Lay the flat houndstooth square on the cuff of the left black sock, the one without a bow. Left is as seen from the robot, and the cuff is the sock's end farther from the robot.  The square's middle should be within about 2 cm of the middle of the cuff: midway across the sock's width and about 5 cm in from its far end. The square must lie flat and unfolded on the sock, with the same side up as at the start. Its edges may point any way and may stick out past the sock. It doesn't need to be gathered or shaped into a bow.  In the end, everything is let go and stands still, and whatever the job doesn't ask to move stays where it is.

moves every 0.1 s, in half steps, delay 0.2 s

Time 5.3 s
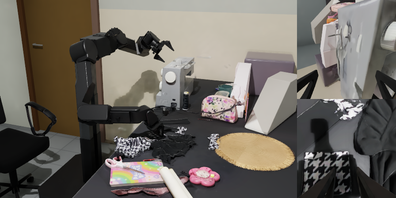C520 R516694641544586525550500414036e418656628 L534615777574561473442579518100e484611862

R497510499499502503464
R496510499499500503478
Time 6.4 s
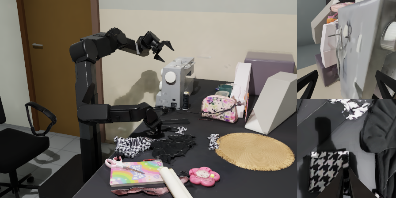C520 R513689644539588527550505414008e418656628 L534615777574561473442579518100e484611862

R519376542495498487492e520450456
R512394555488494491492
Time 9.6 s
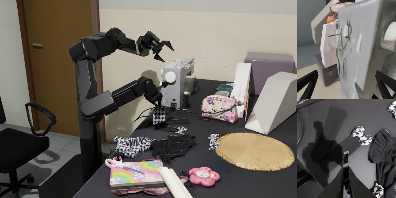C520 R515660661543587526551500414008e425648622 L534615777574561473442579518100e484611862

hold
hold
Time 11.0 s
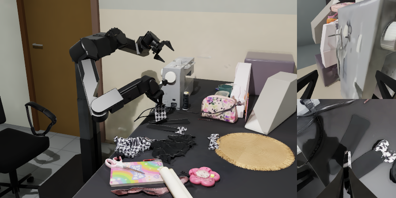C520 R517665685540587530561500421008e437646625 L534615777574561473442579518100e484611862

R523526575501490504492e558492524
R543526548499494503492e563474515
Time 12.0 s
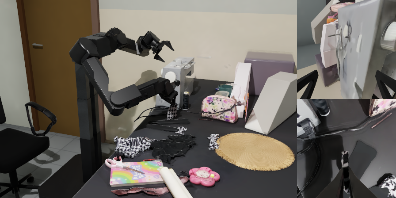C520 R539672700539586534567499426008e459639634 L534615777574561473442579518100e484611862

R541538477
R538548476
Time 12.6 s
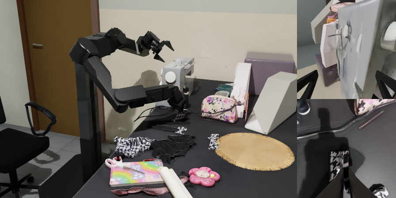C520 R550680692538586534567500426008e465636636 L534615777574561473442579518100e484611862

R512534491
R511528494
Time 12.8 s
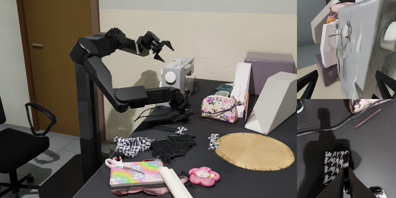C520 R552683690538586534567499425008e465635636 L534615777574561473442579518100e484611862

R511526496
R510524498
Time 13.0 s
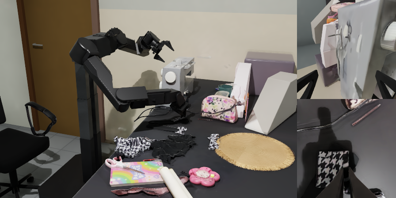C520 R553686688538586533566500425008e466635637 L534615777574561473442579518100e484611862

R508522499
R506520500
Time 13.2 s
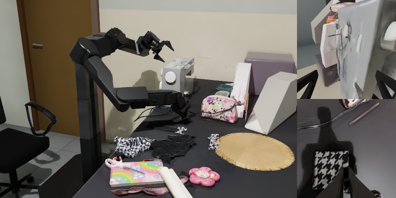C520 R554687687538586533566500425008e467635637 L534615777574561473442579518100e484611862

R506520500
R506520500
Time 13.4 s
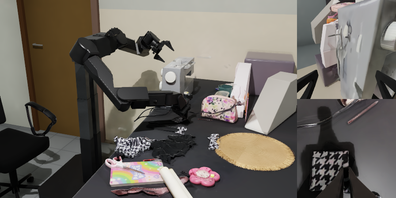C520 R555688686538586533566500425008e467634637 L534615777574561473442579518100e484611862

R505520502
R503514508
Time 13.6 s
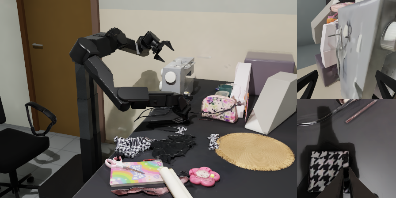C520 R556690685538586533566500425008e468634638 L534615777574561473442579518100e484611862

R502510510
R500508511
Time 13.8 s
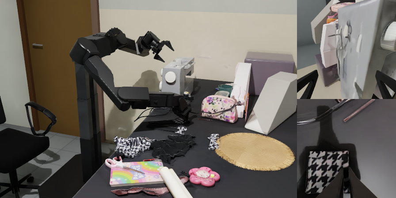C520 R556691685538586533566500425008e468634638 L534615777574561473442579518100e484611862

R500508511
R500508511
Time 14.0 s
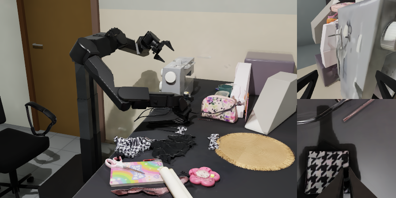C520 R556691685538586533566500425008e468634638 L534615777574561473442579518100e484611862

R500508511
R499504509
R499502504
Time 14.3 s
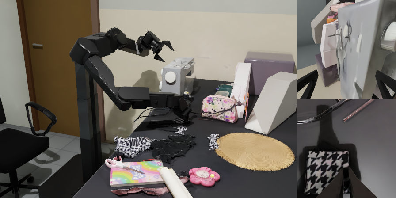C520 R556691685538587533566500425008e469634639 L534615777574561473442579518100e484611862

hold
hold
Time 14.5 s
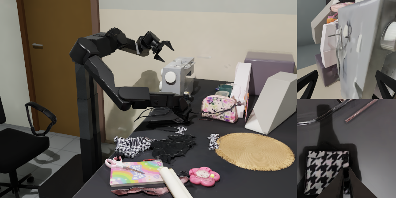C520 R556691686537587533566500425008e469634639 L534615777574561473442579518100e484611862

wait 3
R500502500500498500514
R500500500500500500514
R501500497500500500512
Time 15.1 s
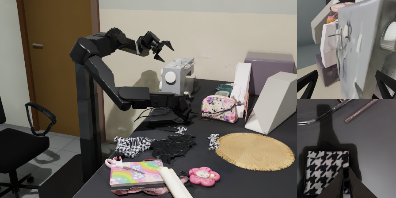C520 R556692686537587533567500426009e469634639 L534615777574561473442579518100e484611862

hold
hold
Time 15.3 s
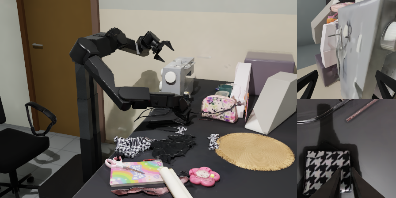C520 R556692686537587533567500426019e469634639 L534615777574561473442579518100e484611862

hold
hold
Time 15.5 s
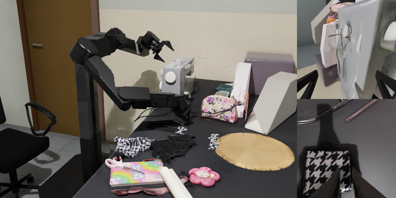C520 R556692686537587533567500426020e469634639 L534615777574561473442579518100e484611862

R499476498500500500509
R499452498500500500509
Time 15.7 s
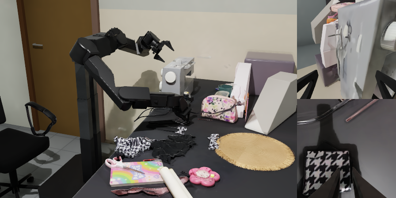C520 R556692686537587533567500426020e469634639 L534615777574561473442579518100e484611862

R494424496503500497510
R488412479502502495506
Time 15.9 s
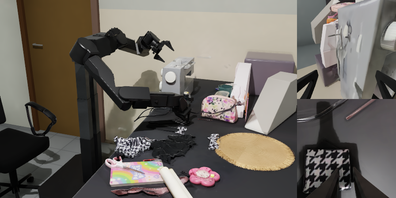C520 R556691686535588532568500426026e469633639 L534615777574561473442579518100e484611862

R481420466502502495505
R478430470
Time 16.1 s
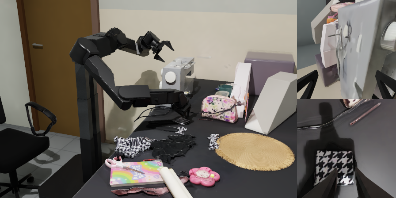C520 R555684687535588533568501426031e468632637 L534615777574561473442579518100e484611862

R488456485
R499474496
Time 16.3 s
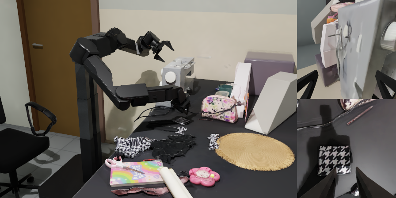C520 R552678683535588532567501426034e466631633 L534615777574561473442579518100e484611862

R501488497
R499490498
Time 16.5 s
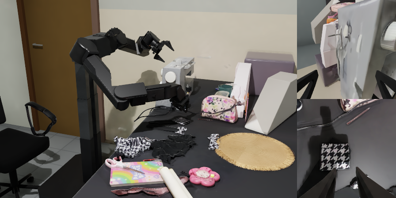C520 R552675682536588533567500426034e465630631 L534615777574561473442579518100e484611862

R499490498
R499492498
R501494496
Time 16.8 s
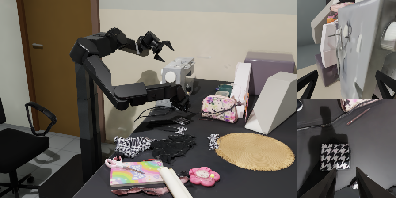C520 R552674683536587533568500426034e465630631 L534615777574561473442579518100e484611862

R498498494
R499500496
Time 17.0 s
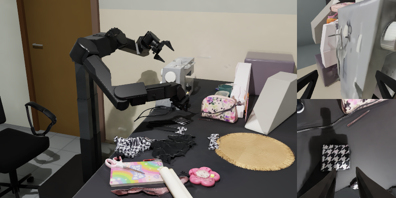C520 R552674683536587533568500426034e465630631 L534615777574561473442579518100e484611862

hold
hold
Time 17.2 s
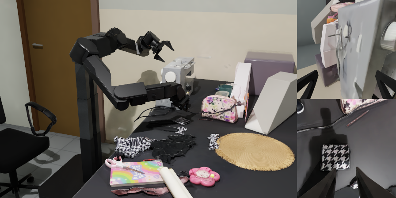C520 R552673682537587533567500426034e464630631 L534615777574561473442579518100e484611862

hold
hold
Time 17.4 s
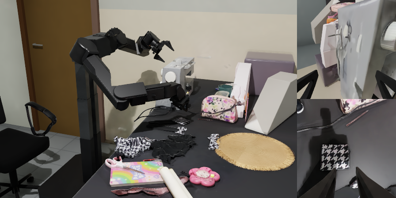C520 R552673682537587533567500426034e464630631 L534615777574561473442579518100e484611862

hold
hold
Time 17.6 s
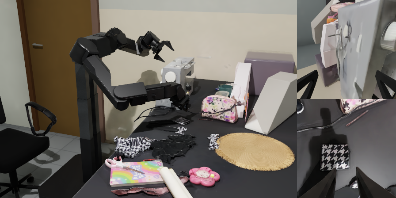C520 R552673682537587533567500426034e464630631 L534615777574561473442579518100e484611862

hold
hold
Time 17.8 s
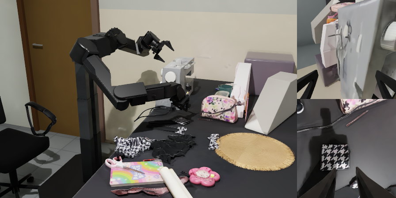C520 R552673682537587533567500426034e464630631 L534615777574561473442579518100e484611862

hold
hold
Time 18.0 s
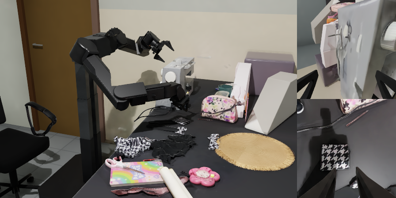C520 R552673682537587533567500426034e464630631 L534615777574561473442579518100e484611862

hold
hold
